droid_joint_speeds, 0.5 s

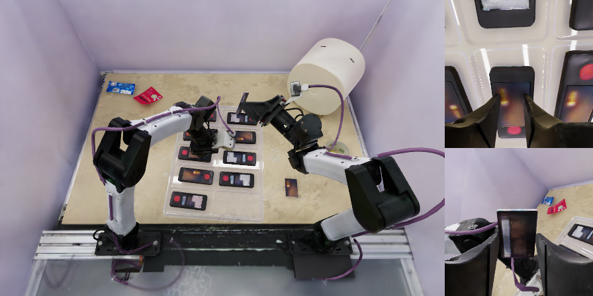R joints 20 88 36 67 -24 53, 365 -68 273, 69 69 23, 60 -36 -71, 44. L joints -33 116 83 -48 17 64, 324 76 34, -4 -33 -94, -99 13 0, 26. Camera -111 11 859, 48 -1 -88, 0 -100 1

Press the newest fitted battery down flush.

[0.00, 0.00, 0.00, 0.00, 0.00, 0.00, 0.66, 0.00, -0.04, 0.08, -0.12, 0.00, 0.00, 0.71]
